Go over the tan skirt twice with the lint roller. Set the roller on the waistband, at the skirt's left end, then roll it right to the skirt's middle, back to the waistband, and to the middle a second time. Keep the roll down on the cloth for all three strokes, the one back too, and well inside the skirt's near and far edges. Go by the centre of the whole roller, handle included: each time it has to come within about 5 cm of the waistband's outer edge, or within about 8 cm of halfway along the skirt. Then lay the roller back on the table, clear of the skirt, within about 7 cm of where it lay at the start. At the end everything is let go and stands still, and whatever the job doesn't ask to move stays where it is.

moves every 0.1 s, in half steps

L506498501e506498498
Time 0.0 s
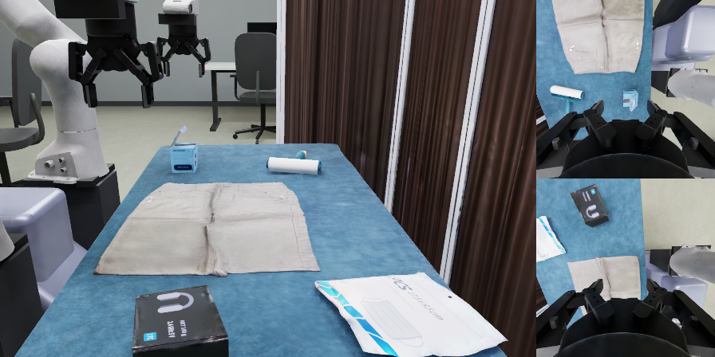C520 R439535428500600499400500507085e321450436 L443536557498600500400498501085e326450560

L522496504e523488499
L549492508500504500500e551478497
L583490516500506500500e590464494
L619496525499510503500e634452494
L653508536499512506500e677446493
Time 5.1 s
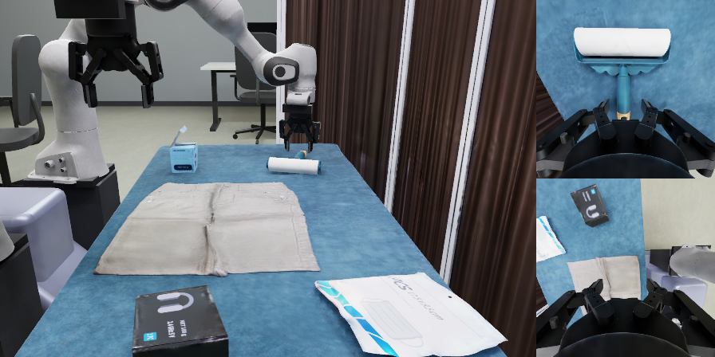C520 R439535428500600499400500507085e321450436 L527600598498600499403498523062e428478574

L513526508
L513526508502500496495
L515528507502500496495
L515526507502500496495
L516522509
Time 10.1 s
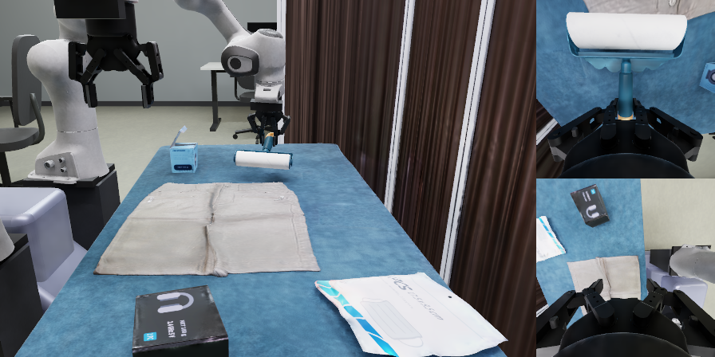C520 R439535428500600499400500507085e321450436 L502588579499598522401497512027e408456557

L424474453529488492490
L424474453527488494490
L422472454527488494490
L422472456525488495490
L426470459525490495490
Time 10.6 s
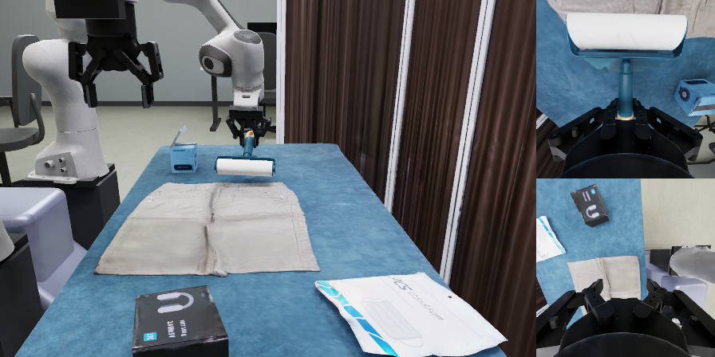C520 R439535428500600499400500507085e321450436 L487586568499593536400497504027e398451553

L450472476521494495490
L456474479518494495490
L464476483515496494490
L465478485515496494490
L475480488514498495490
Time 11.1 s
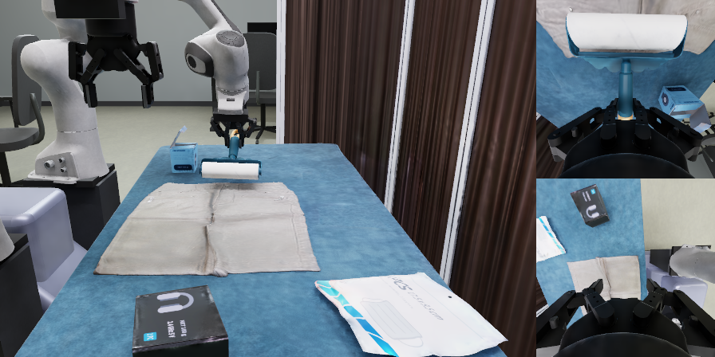C520 R439535428500600499400500507085e321450436 L476584561498591542400497500027e392448552

L480482489513498494490
L487482492513498494490
L488484493511498495490
L491484494511500495490
L495484496510500493490
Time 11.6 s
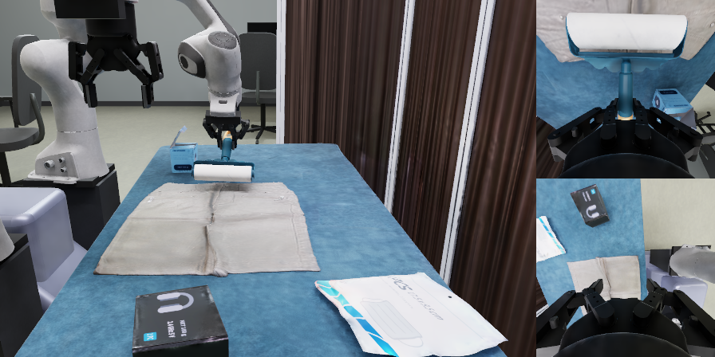C520 R439535428500600499400500507085e321450436 L471585557497590543400497499027e389447552

L496488498510500493490
L499490498510500493490
L502492499510500493490
L506490501510500493490
L509488503510500493490
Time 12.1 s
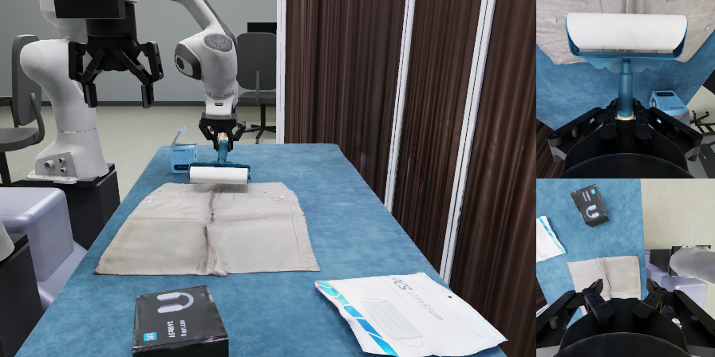C520 R439535428500600499400500507085e321450436 L468586556497590544400497499027e389447552

L512486504510500493490
L515486504510502493490
L515486504510502493490
L515486504510502493490
L512486504507500495490
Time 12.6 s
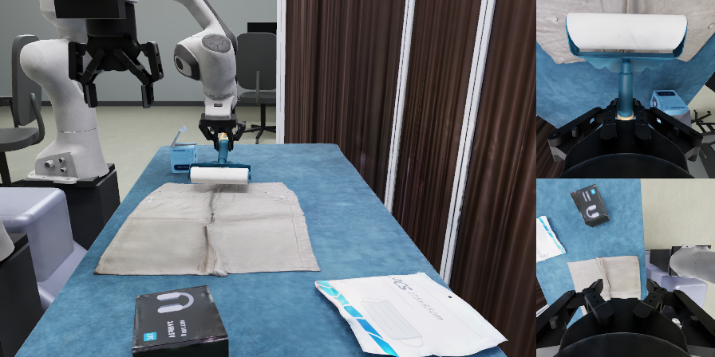C520 R439535428500600499400500507085e321450436 L469585556498589546400498500027e389447552

L509488503
L511490505
L511494505
L508498504
L505502504
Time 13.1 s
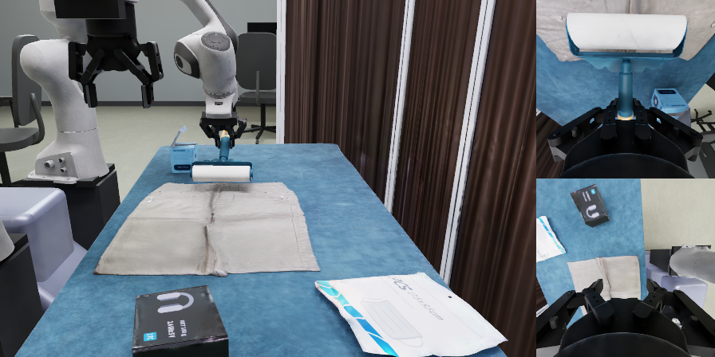C520 R439535428500600499400500507085e321450436 L470584557499588547400500499027e388446552

L502504503
L501504502
L502504499
L502504499
L502504499
L502504499
L502504499
L502504499
L502504499
L502504499
L502520499
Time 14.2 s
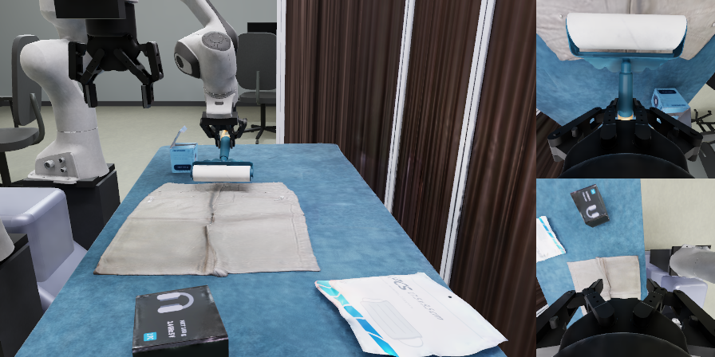C520 R439535428500600499400500507085e321450436 L470584557499588547400500499027e389447552

L502536499
L502550499
L504558499
L506552491
L508542483
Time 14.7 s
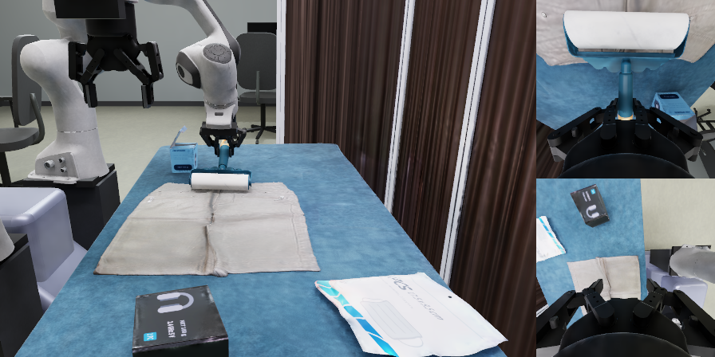C520 R439535428500600499400500507085e321450436 L469590557498588548400498500027e393449550

L509530467
L509524453498498494490
L508520434500498493490
L506518421
L504516410
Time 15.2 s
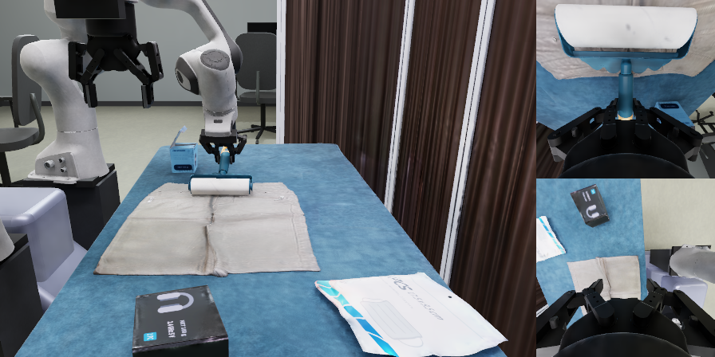C520 R439535428500600499400500507085e321450436 L470593550500588548400499501027e396450547

L501514405
L499510403
L497510403501494502490
L497510403501492502490
L497510403501492502490
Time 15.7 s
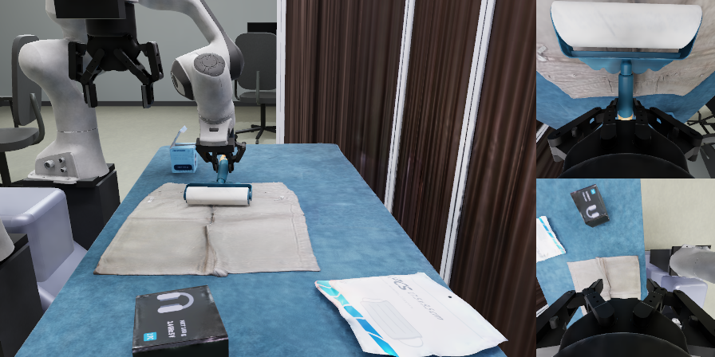C520 R439535428500600499400500507085e321450436 L471594533502587549400500503027e398453541

L497510403501492502490
L498508405501492502490
L496508406501492502490
L496508406500492500490
L497508407500492500490
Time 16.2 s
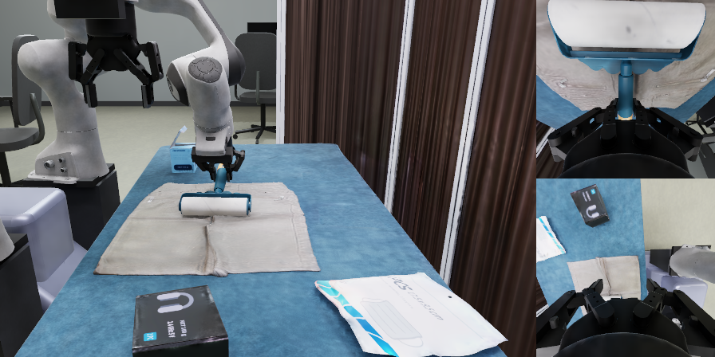C520 R439535428500600499400500507085e321450436 L471595514502587550400501503027e401457533

L496508409498492501490
L497508417499492503490
L497508425501492502490
L496506437501492502490
L494506446501492502490
